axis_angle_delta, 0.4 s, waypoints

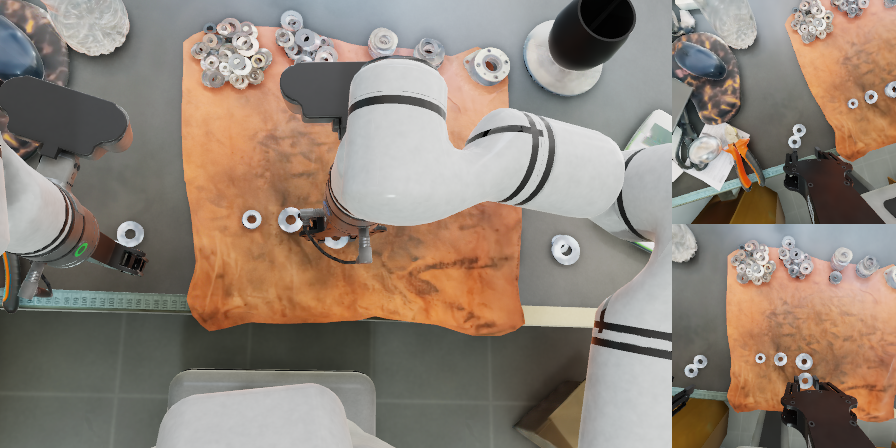R 273 -70 57, 0 1 -100, 6 -100 -1, 30. L 246 173 48, 0 0 -100, -30 -95 0, 40. Camera 150 -1 698, 20 -10 -97, -2 -99 10

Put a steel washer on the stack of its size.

right position: 0.5 4.7 -0.5; rotation: 0.13 0.06 0.99 0.9; gripper: 2.4
left position: -0.8 2.4 -0.4; rotation: -0.01 0.02 -1.00 2.2; gripper: 4.0
